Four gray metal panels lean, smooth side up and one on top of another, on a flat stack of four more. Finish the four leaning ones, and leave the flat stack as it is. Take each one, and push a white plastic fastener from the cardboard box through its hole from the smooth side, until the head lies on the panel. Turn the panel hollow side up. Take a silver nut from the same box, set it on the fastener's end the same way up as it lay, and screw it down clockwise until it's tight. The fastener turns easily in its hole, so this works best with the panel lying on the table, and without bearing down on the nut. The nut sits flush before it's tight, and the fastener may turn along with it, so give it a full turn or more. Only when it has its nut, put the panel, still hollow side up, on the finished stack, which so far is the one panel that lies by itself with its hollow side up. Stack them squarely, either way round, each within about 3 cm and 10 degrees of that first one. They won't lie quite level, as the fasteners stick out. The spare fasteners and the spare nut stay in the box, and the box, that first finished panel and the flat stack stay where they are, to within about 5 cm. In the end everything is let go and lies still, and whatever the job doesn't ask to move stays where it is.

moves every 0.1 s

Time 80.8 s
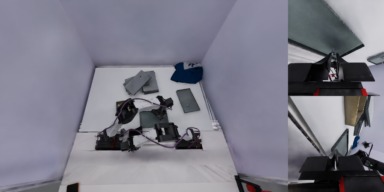C559 R493737318495556583510418556000 L536733334501600500569499573018

R502503500 L500497499
R503503500 L500497499
R502503500 L500497500
R503503500 L500497500
R503503500 L500497500
R502503500 L500497500
R502503500 L500497500
R502503500 L500497500
R503503500 L500497500
R502503500 L501497500
R502503500 L501498500
R502503500
R502503500
R503503500
R502503500
R503503500 L500502497
R503503500 L501504495500501501490
R502503500 L500506493500502502490
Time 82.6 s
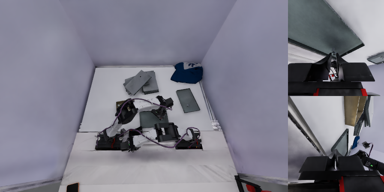C559 R493737318495556583510418556000 L536732333502600501569498572018

R502503500 L500506494
R502503500 L499506496
R502503500 L498506499
R502503500 L498506500
R502503500 L498506500
R502503500 L498506500
R502503500 L498506500
R503503500 L498508500
R502503500 L498509500499500502490
R502503500 L498511500
R502503500 L498513500499500503490
R502503500 L498513500499500503490
R503503500 L498513500499500503490
R502503500 L498512500499500503490
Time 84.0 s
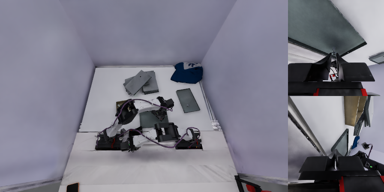C559 R493737318495556583510418556000 L536733332501600500570499571018

R502503500 L498512500499500503490
R502503500 L499510500
R502503500 L499505500
R502503500 L500503501
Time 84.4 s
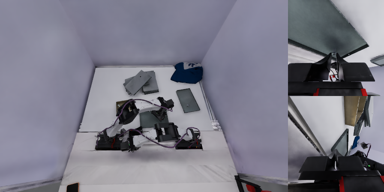C559 R493737318495556583510418556000 L536735332500600500570500571018

R502503500 L500504501
R502503500 L500503501
R502503500 L498503499500507501490
R502503500 L496502497500514501490
R502503500 L496502497500514501490
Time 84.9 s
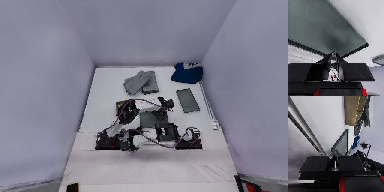C559 R493737318495556583510418556000 L536735332500600500573500568018

R502503500 L496501498500512501490
R502503500 L499501500499500501490
R502503500 L501500502499489500490
R502503500 L503499503499482500490
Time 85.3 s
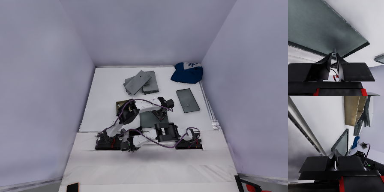C559 R493737318495556583510418556000 L536735332500600500574500567018

R502503500 L504499505499476500490
R502503500 L503498504499480500490
R502503500 L502497504500484500490
R502503500 L500497502501498500490
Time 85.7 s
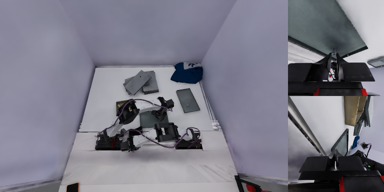C559 R493737318495556583510418556000 L536735332499600498564502577018

R502503500 L499496500501509500490
R502503500 L499496500501511500490
R502503500 L499496500501509499490
R502503500 L500496501501505499490
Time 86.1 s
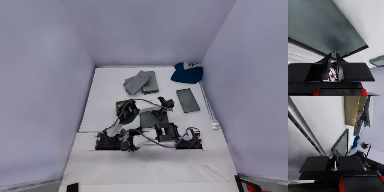C559 R493737318495556583510418556000 L536735332499600499568502573018

R502503500 L500496501501503499490
R502503500 L500500500500500500490
R502503500
R502503500
R502503500
R502503500
R502503500
R502503500
R502503500
R502503500
R502503500
R502503500
R502503500
R502503500 L500496500
R502503500 L500492500501500498490
R502503500 L500489500
R502503500 L500485500501500497490
R502503500 L501486500501500497490
R502503500 L501488500501500497490
R502503500 L502489501501500497490
R502503500 L503490501
R502503500 L503490501
R502503500 L503490501
R502503500 L502489501
R502503500 L502489501
R502503500 L502490501
R502503500 L502490501
R502503500 L502490501
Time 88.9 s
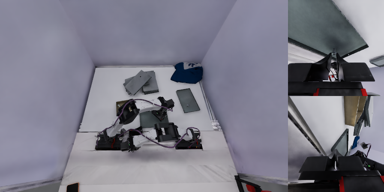C559 R493737318495556583510418556000 L536734332499600499568501573018

R502503500 L502491500
R502503500 L501493500
R502503500 L500496500
R502503500
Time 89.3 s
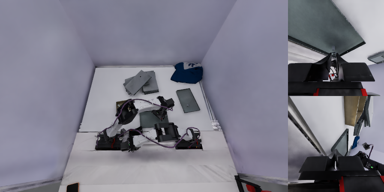C559 R493737318495556583510418556000 L537732332501600500568499573018

R502503500 L499502499
R502503500 L499502499
R502503500 L499502500
R502503500 L500502499
R502503500 L500502499
R502503500 L500502500
R502503500 L500502500
R502503500 L500502500
R502503500 L500502500
R502503500 L500502500
R502503500 L500502500
R502503500 L500502500
R502503500
R502503500
R502503500 L498505500500500502490
R502503500 L497508501
R502503500 L496511501499500503490
R502503500 L496512501499500503490
R502503500 L496512500499499503490
R502503500 L496511500499499503490
R502503500 L496509500499499503490
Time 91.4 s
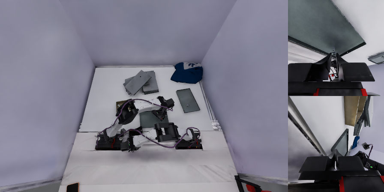C559 R493737318495556583510418556000 L537732332501600500568499573018

R502503500 L496509500499500503490
R502503500 L496509500499500503490
R502503500 L497508501
R502503500 L498507501
R502503500 L498505501
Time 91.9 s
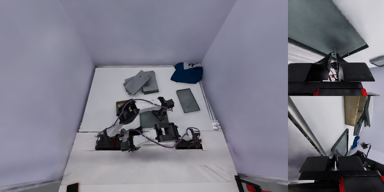C559 R493737318495556583510418556000 L536735332499600499568501573018

R502503500 L499505501500500501490
R502503500 L499507500
R502503500 L498507500
R502503500 L498506500
R502503500 L498506500
R502503500 L498506500
R502503500 L498506500
R502503500 L498506500
R502503500 L498506500
R502503500 L498506500
R502503500 L496506499499507502490
R502503500 L495505497499514502490
R502503500 L495504497499514502490
R502503500 L496503497499513502490
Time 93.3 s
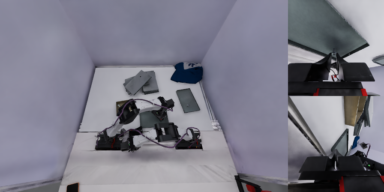C559 R493737318495555583510418556000 L536735332499600499574501568018

R502503500 L498502499499500502490
R502503500 L500502501499490502490
R502503500 L501501502499482502490
R502503500 L502500504499477502490
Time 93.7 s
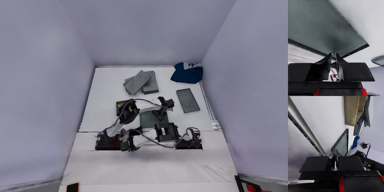C559 R493737318495555583510418556000 L536735332499600498570502572018

R502503500 L503499504500480502490
R502503500 L502498504500485501490
R502503500 L501498502501498501490
R502503500 L499497500501509500490
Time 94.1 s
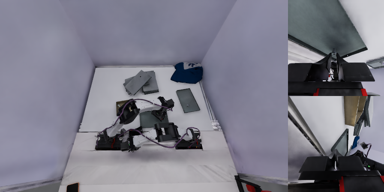C559 R493737318495555583510418556000 L536735332498600497562503579018

R502503500 L499497500501511500490
R502503500 L499497501501509500490
R502503500 L499497501501506501490
R502503500 L499496500501504501490
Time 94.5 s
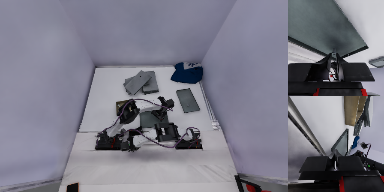C559 R493737318495555583510418556000 L536735332498600498566503575018

R502503500 L500500500500500500490
R502503500 L500500500
R502503500
R502503500
R502503500
R502503500
R502503500
R502503500
R502503500
R502503500
R502503500
R502503500
R502503500 L500496500500500499490
R502503500 L500493500
R502503500 L500489500501500498490
R502503500 L500485499501500497490
R502503500 L501486500501500497490
R502503500 L501488500501500497490
R502503500 L502489501
R502503500 L503490501
R502503500 L503490501
R502503500 L503490501
R502503500 L503490501
R502503500 L502490501
R502503500 L502490500
R502503500 L502490500
R502503500 L502490500
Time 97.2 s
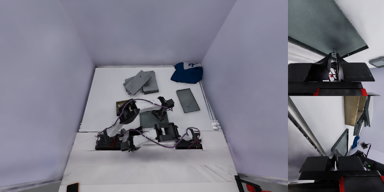C559 R493737318495555583510418556000 L536734332499600498567503575018

R502503500 L502491501
R502503500 L502492501
R502503500 L502495500
R502503500 L501498500
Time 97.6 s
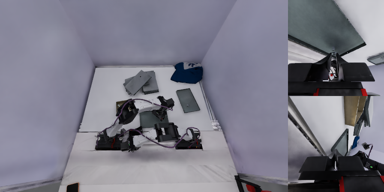C559 R493737318495555583510418556000 L537732332501600499567501575018

R502503500
R502503500
R502503500 L499504500500500501490
R502503500 L498506500499500502490
R502503500 L497509501
R502503500 L497509501
R502503500 L497509500
R502503500 L497509499499500503490
R502503500 L497509499499500503490
R502503500 L497509499499500503490
R502503500 L498509499
R502503500 L498508499
R502503500 L498510499499500503490
R502503500 L498512499499500503490
R502503500 L498512500499500503490
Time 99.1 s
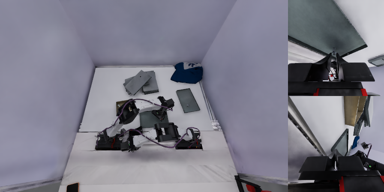C559 R493737318495555583510417556000 L537734332499600498567502575018

R502503500 L499510500
R502503500 L499507500
R502503500 L500505500
R502503500 L499506500
R502503500 L499506500
R502503500 L499506500
R502503500 L499505500
R502503500 L499505500
R502503500 L498505500
R502503500 L498505500
R502503500 L498505500
R502503500 L498505499
R502503500 L497505498499507502490
R502503500 L495504496499514502490
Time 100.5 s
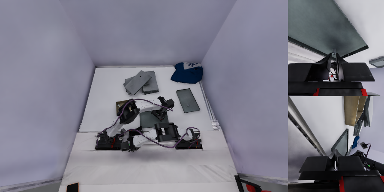C559 R493737319495555583510417556000 L536735332498600498568503574018

R502503500 L495503497499515502490
R502503500 L496501497499513501490
R502503500 L498501499499501502490
R502503500 L500500501499490502490
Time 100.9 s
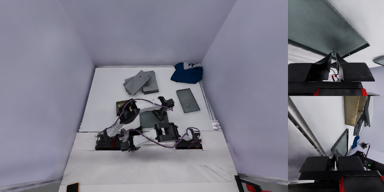C559 R493737319495555583510417556000 L536735332499600498573502568018

R502503500 L501499503499482502490
R502503500 L502498505500477502490
R502503500 L502497505500480502490
R502503500 L502496505500488501490
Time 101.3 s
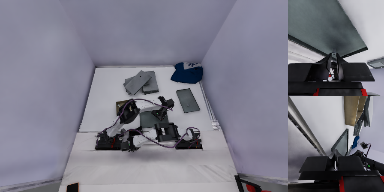C559 R493737319495555583510417556000 L536735332498600496562504578018

R502503500 L502496504500493500490
R502503500 L502496504500495500490
R502503500 L502495504501496500490
R502503500 L502495504501497500490
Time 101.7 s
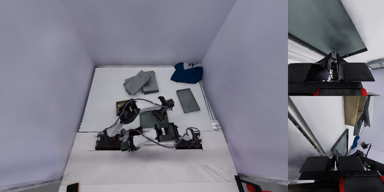C559 R493737319495555583510417556000 L536735332497600496559505580018

R502503500 L500500500500500500490
R502503500
R502503500
R502503500
R502503500
R502503500
R502503500
R502503500
R502503500
R502503500
R502503500
R502503500
R502503500
R502503500 L498499500
R502503500 L497498500
R502503500 L497498501500499501490
R502503500 L497497501
R502503500 L497496501
R502503500 L497495502
R502503500 L497494502
R502503500 L496494502
R502503500 L496493503
R502503500 L496492503
R502503500 L496492503
R502503500 L496492503
R502503500 L496492503
R502503500 L496491503
R502503500 L496491502
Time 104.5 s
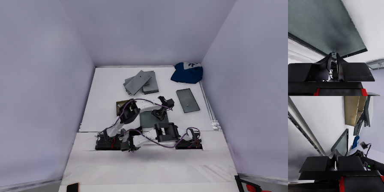C559 R493737319495555583510417556000 L536735332497600495559506581018

R502503500 L500500500500500500490
R502503500
R502503500 L504500499
R502503500 L504499498
R502503500 L504499498
R502503500 L504499498
R502503500 L504499499
R502503500 L504500499
R502503500 L504499499
R502503500 L504499499
R502503500 L503499499
R502503500 L503500500
R502503500 L503500500
R502503500 L503500501
R502503500 L502500501
R502503500
R501503499
R502503500 L501502500
R502503500 L501504500
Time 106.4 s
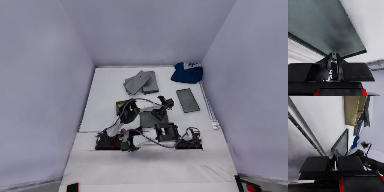C559 R493737319495555583510417555000 L536735332496600495558506581018

R502503500 L502506500499500501490
R502503500 L500508499
R502503500 L500507499
R502503500 L500507499
R502503500 L500507499
R502503500 L500507499
R502503500 L500507499
R502503500 L500507499
R502503499 L500507499
R502503500 L500507500
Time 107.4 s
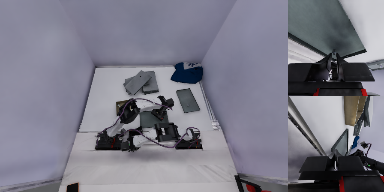C559 R493737319495555583510417555000 L536735333496600495558506581018

R502503500 L500506499
R502503500 L500506499
R502503500 L500506499
R501503499 L500506499
R502503500 L500506499
R502503500 L500506498
R502503500 L501506497
R501503500 L501506497
R502503500 L501506496499501501490
R501503499 L501506496
